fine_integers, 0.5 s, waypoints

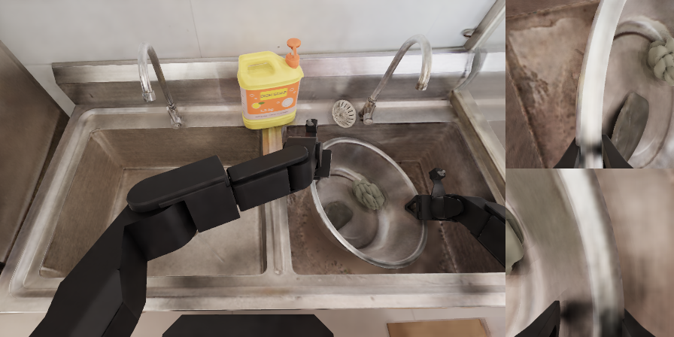R 456 -508 64, 37 19 -91, 1 -98 -20, 35. L 502 -188 209, 22 -31 -92, -23 -94 25, 13. Camera 154 -41 836, 50 1 -87, -1 -100 -2
45557,-50813,6352,-28860,464,-5538,3456,50244,-18848,20893,28127,-2906,3750,1297

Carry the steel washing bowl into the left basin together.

44517,-50939,9698,-29211,665,-4571,2265,49922,-17570,21934,27883,-2591,2826,0
